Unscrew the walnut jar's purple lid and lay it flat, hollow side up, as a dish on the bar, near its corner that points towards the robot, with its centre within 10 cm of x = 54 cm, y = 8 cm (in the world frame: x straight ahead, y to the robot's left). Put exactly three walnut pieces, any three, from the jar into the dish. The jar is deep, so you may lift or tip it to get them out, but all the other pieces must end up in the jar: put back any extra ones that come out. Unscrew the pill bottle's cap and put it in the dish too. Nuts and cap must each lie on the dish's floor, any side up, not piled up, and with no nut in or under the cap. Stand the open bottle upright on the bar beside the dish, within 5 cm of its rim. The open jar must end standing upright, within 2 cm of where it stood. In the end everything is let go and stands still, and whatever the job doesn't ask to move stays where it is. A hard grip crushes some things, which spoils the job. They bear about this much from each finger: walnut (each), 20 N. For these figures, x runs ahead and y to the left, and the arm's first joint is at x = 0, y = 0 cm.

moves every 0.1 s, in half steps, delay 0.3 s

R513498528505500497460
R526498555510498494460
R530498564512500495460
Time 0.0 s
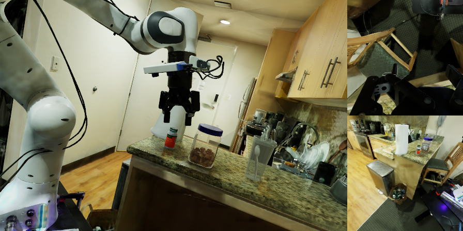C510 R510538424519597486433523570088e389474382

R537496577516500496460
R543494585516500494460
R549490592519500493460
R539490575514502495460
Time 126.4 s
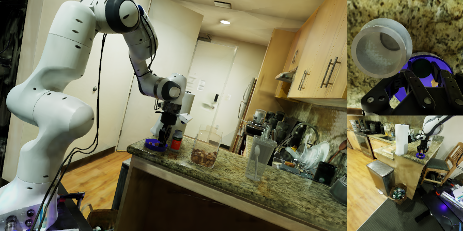C510 R505587517500600499474499403039e437469434

R493500496
R493500496
R493500496
R495500496
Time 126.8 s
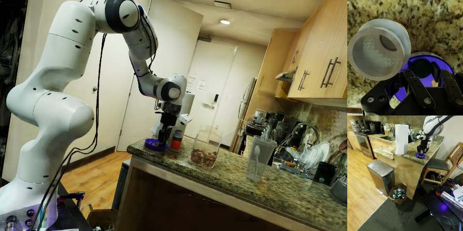C510 R505587517500600500473500404039e437469433

hold
hold
hold
hold
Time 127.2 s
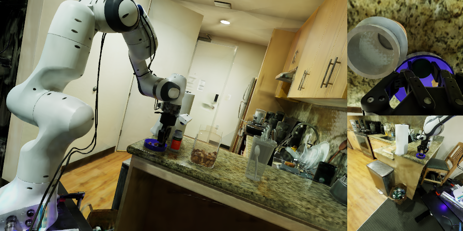C510 R505587517500600500474500404039e437468433

hold
R502500501500500500514
R502500501500500500508
R502500501500500500508
R501498502
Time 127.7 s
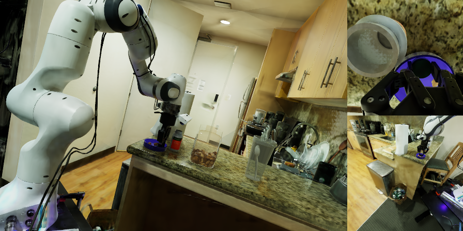C510 R504587517500600500474500403039e437468433

R503496503
R503496503
R503496503
R503496503
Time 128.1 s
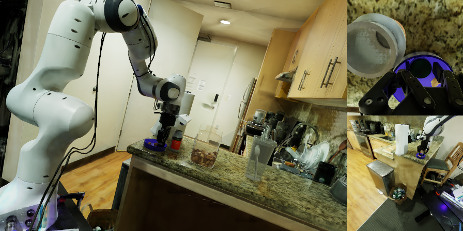C510 R504587516499600500474500403047e437468433

R503496505
R503496505
R503496505
R501468502
R501440502
R499406498
R496382493
R497370489
R498368485494500498500
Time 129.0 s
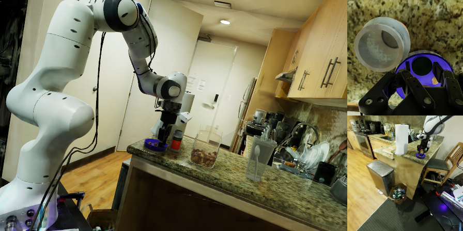C510 R505582518500600502474502403047e436467430

R502384484493500496500
R502400484491502495500
R504430485491502495540
R506454487491504495540
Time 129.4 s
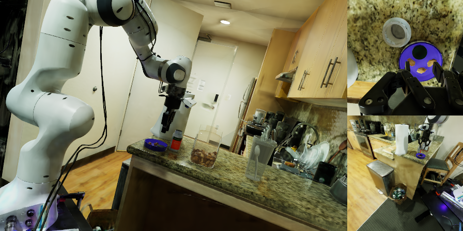C510 R504564519498600504475503403047e434466424

R508478488489504495538
R508492486488506497529
R506500487488506497521
R508502488491506495513
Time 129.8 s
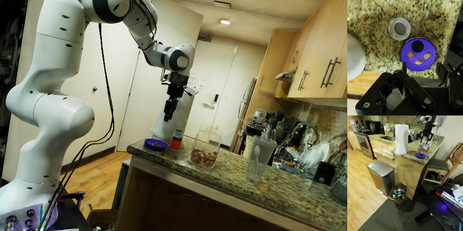C510 R504552518498600505476504403067e433465421

R508502488491506495500
R507502489491504495500
R507502491493504496500
R505502495494502498500
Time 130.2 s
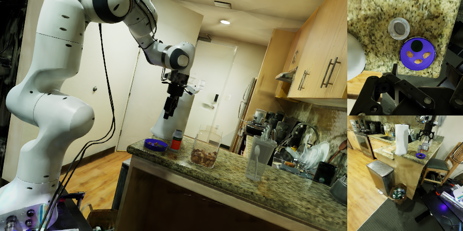C510 R504552518498600504476503403088e433465420

R504502499
R504502501
R503502503
hold
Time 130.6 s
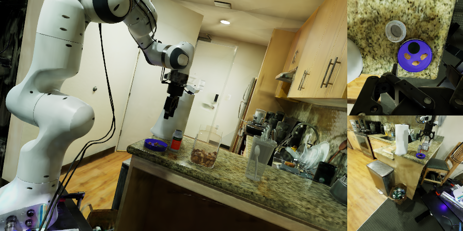C510 R504552516500600500474500403088e433465421

hold
hold
hold
hold
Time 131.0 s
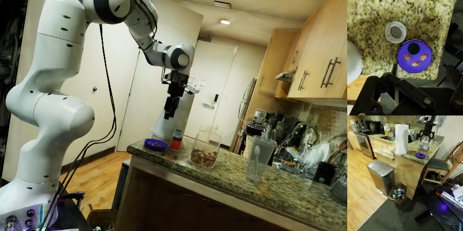C510 R505552517500600500474500403088e433465422

hold
hold
hold
hold
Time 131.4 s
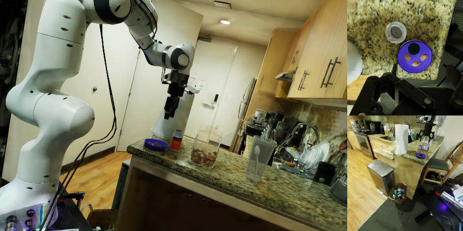C510 R505552517500600500474500403088e433465422

hold
hold
hold
hold
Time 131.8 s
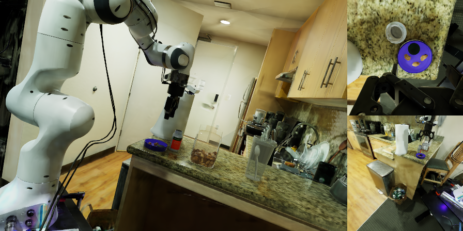C510 R505552517500600500474500403088e433465422

hold
hold
hold
hold
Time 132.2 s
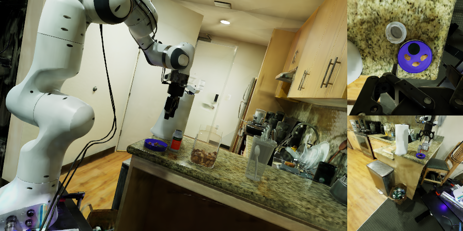C510 R505552517500600500474500403088e433465422

done
